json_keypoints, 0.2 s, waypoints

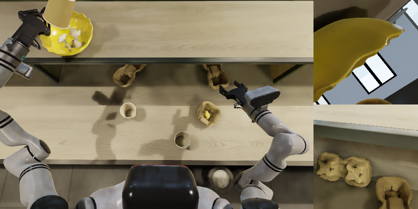R 431 -316 183, 79 24 -56, 30 -95 2, 64. L 579 352 433, 93 -36 -3, 30 73 62, 3. Camera 143 -10 858, 29 1 -96, 1 -100 -1
{"right": {"points": [335.9, -344.1, 250.9, 418.3, -275.7, 182.4, 443.5, -356.0, 184.1]}, "left": {"points": [466.4, 394.5, 437.4, 581.9, 360.2, 440.2, 575.1, 343.6, 426.2]}}

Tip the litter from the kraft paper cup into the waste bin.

{"left": {"points": [434.0, 401.6, 450.8, 547.5, 361.1, 453.9, 541.5, 348.5, 438.5]}}
